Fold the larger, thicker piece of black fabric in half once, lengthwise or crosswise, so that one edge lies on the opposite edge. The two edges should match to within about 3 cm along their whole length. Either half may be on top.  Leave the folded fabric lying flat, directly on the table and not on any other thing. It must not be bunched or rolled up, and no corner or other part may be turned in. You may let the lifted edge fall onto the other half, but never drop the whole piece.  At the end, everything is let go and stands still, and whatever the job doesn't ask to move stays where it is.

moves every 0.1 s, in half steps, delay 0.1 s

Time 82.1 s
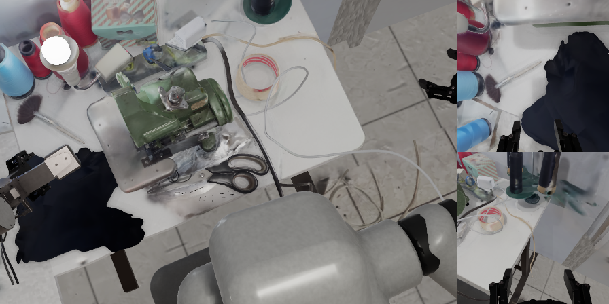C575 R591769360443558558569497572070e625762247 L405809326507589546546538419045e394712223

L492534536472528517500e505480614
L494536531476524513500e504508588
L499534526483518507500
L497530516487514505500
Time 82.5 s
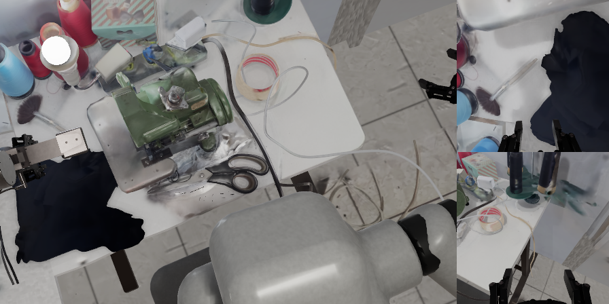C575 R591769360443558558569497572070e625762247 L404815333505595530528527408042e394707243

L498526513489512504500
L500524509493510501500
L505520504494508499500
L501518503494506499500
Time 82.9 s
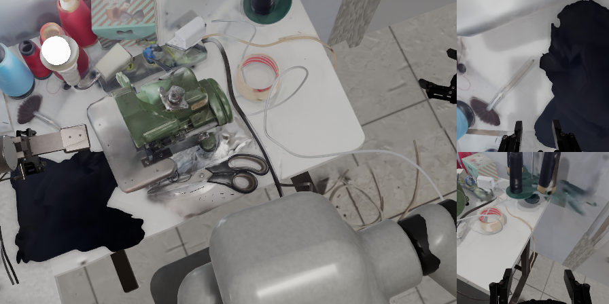C575 R591769360443558558569497572070e625762247 L403819335505597523519522404042e394712249

L503516504496506500500
L501518503496506500500
L504518502496506500500
L502514501
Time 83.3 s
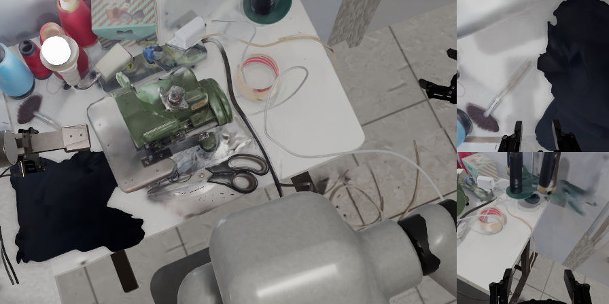C575 R591769360443558558569497572070e625762247 L403822335505598521516520403042e393716250

L503508499
L501504498
hold
L503504499
hold
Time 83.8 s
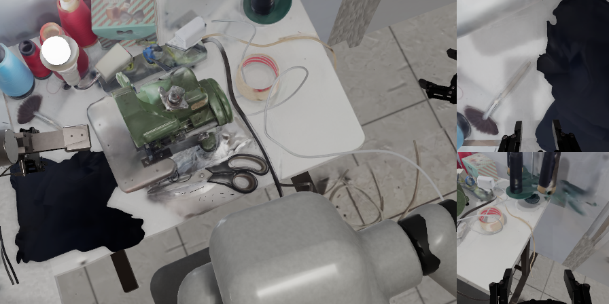C575 R591769360443558558569497572070e625762247 L403823336505598520515519403042e393717250

hold
hold
hold
L496504498499500502500
L495508497498502504500
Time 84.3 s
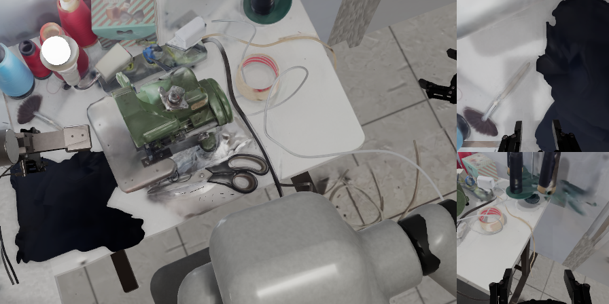C575 R591769360443558558569497572070e625762247 L403823335504598520515519403042e393718250

L496510498
L498512499
L498514499
L500510500
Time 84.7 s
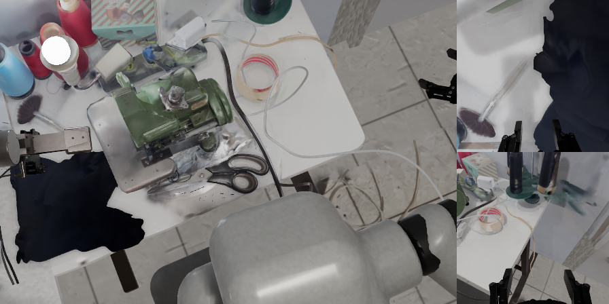C575 R591769360443558558569497572070e625762247 L402825335504598519514518403042e393719251

L500510500
L500500500
L500500500
hold
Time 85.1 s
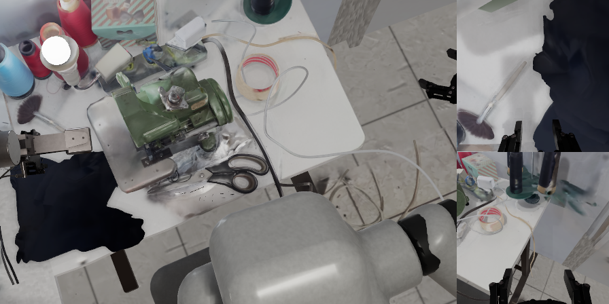C575 R591769360443558558569497572070e625762247 L402826335504598519514518403042e393720251

hold
L500502500500500500483
L500506500500500500483
L499508502500500500474
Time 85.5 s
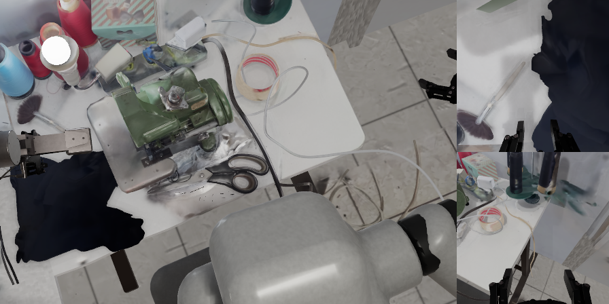C575 R591769360443558558569497572070e625762247 L403826335504598519514518403025e393720251

L497510501502500501482
L497508501502500501479
L500506496498498499488
L500506496498498499492
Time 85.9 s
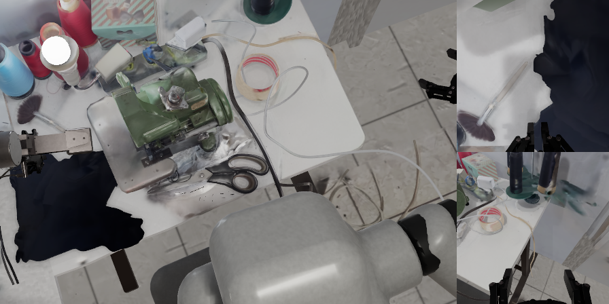C575 R591769360443558558569497572070e625762247 L402827336504598520514519403010e393721251

L500504496498500499492
L500504496498500499492
L500504496
L502504496
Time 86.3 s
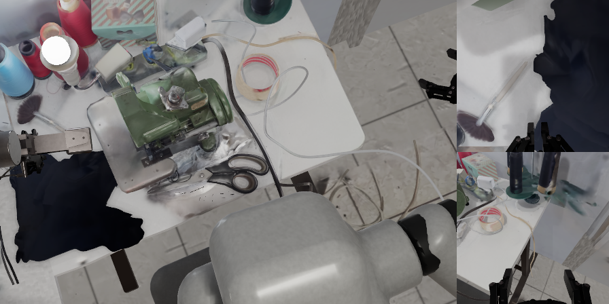C575 R591769360443558558569497572070e625762247 L402827336504598519514519403010e393721251

L502502496
L502502496
hold
L502476492
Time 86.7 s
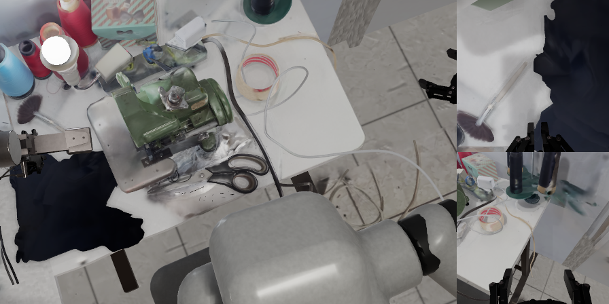C575 R591769360443558558569497572070e625762247 L402827335504598519514518403010e393721249

L502452486
L501430479
L501420476
L502424459
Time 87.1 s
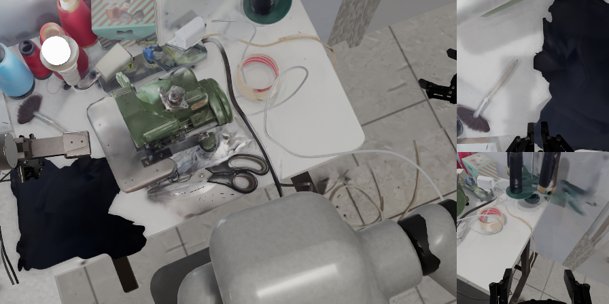C575 R591769360443558558569497572070e625762247 L403818329505599517514516402010e392719242

L504428451506500501492
L505446444506500501492
L506458445506500501492
L506468456
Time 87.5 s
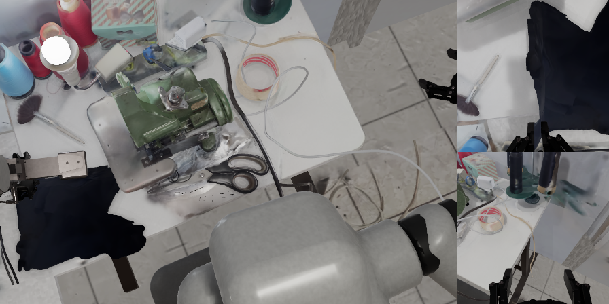C575 R591769360443558558569497572070e625762247 L405809315505598517514516402010e392719227

L504476455
L505482447
L505486453
L506496454
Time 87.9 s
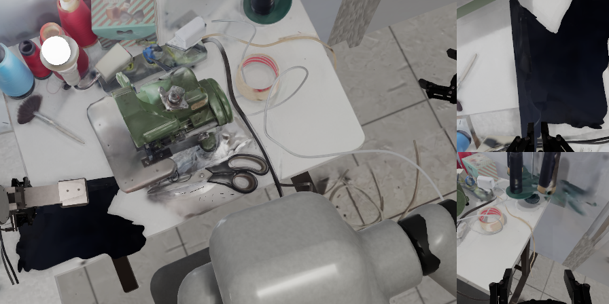C575 R591769360443558558569497572070e625762247 L406807304505598517514516402010e394724212

L505506447
L506510450
L510524447
L512538443
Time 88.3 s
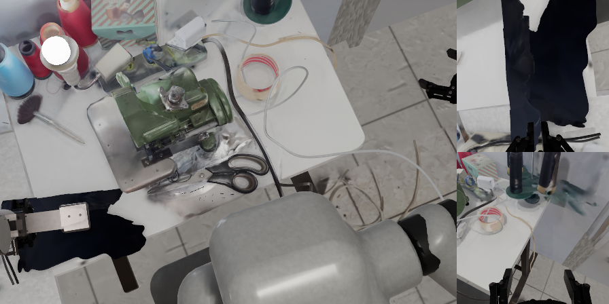C575 R591769360443558558569497572070e625762247 L407809295503598521513520403010e399730201

L510536452
L507530468
L503528479
L503528479
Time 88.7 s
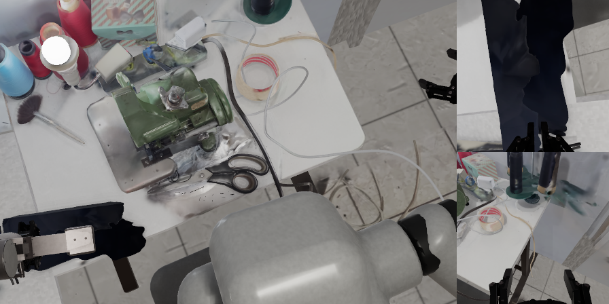C575 R591769360443558558569497572070e625762247 L408817286504598519514518403009e403734193

L502518487
L500516491
L498514495
L498514495
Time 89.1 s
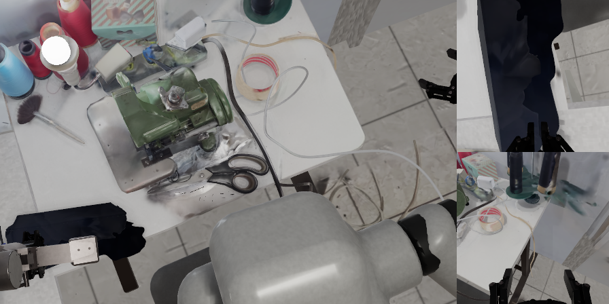C575 R591769360443558558569497572070e625762247 L409821283505598518514517403009e405734191

L496510498
L496510498
L496508500
L496510500
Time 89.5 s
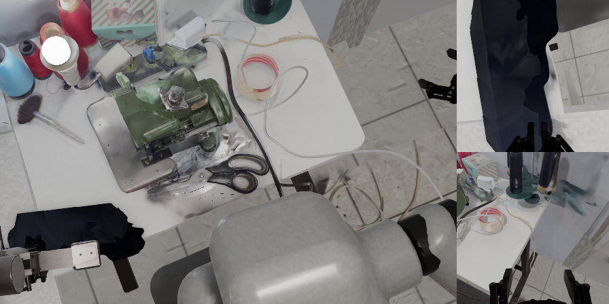C575 R591769360443558558569497572070e625762247 L409823282505598518514517403009e405734191

L496508500
L496502503
L496498505
L495496506
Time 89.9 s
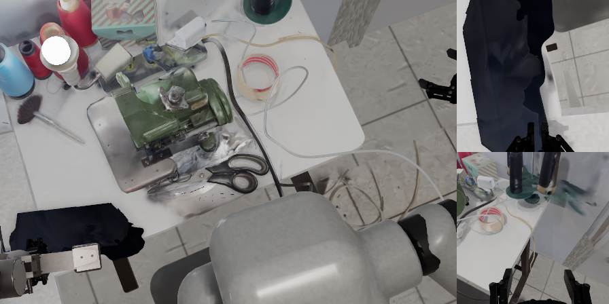C575 R591769360443558558569497572070e625762247 L409824282505598519514518403009e405734190

L495496506
L495496506
L495496506
L497496505
L497496505
L498498504
L498498504
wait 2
L499500502500500500514
L499500502500500500513
L499500502500500500510
hold
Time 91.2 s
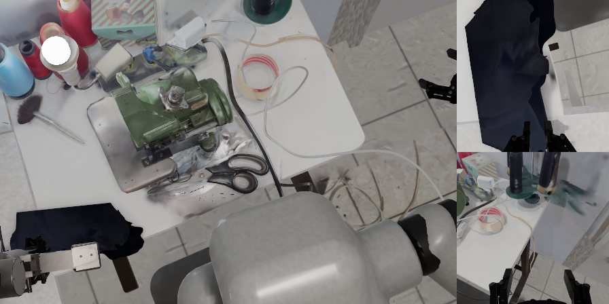C575 R591769360443558558569497572070e625762247 L409824282504598519514518403021e405734190

hold
hold
hold
L501478498500500500509
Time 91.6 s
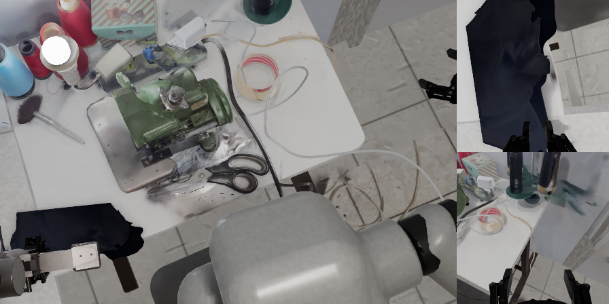C575 R591769360443558558569497572070e625762247 L409824282504598519514518403022e406735190

L501456498500500500509
L500432504502500501517
L500420504502500501512
L499448506504500502507
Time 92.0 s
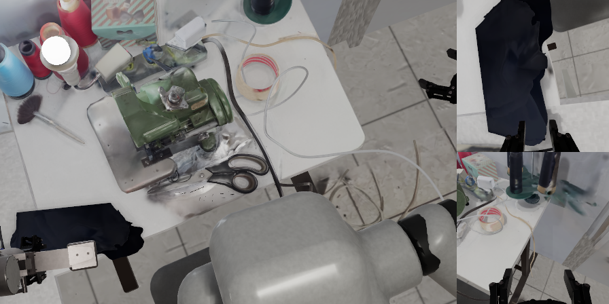C575 R591769360443558558569497572070e625762247 L409813281505598517514517402039e407736188

L497480507e502494496
Le498490499
L502502496
L503504495
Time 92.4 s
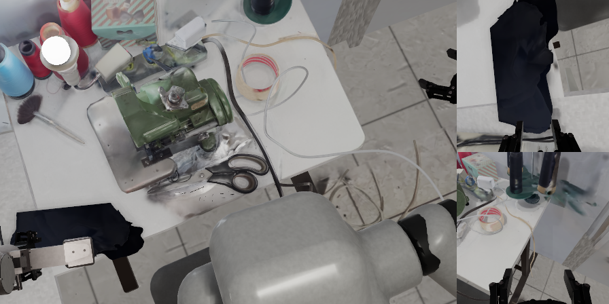C575 R591769360443558558569497572070e625762247 L409810283504598520514519403040e408736187

L502504496
L502504496
hold
hold
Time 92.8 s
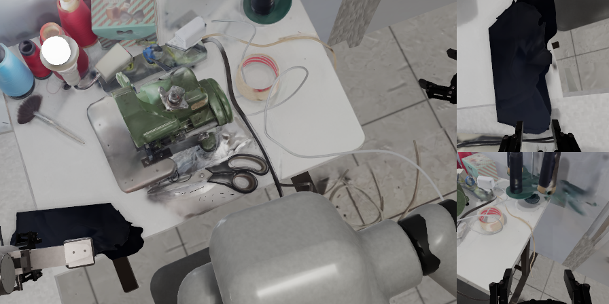C575 R591769360443558558569497572070e625762247 L409810282504598519514518403040e408735187

hold
hold
hold
hold
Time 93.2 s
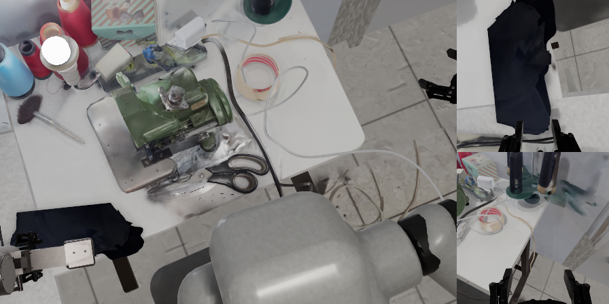C575 R591769360443558558569497572070e625762247 L409810282504598519514518403040e408735187

hold
hold
hold
hold
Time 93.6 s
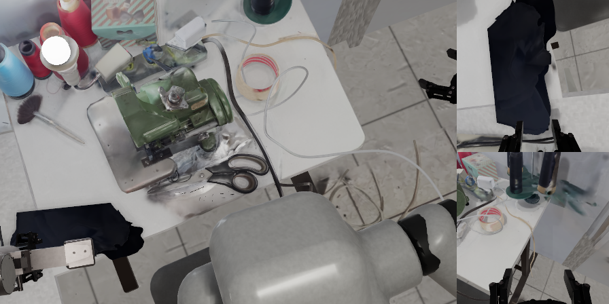C575 R591769360443558558569497572070e625762247 L409810282504598519514518403040e408735187

hold
hold
hold
hold
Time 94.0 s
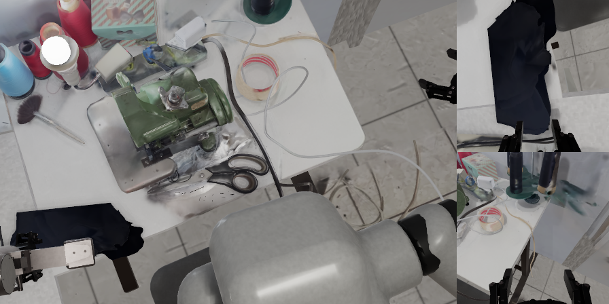C575 R591769360443558558569497572070e625762247 L409810282504598519514518403040e408735187

done
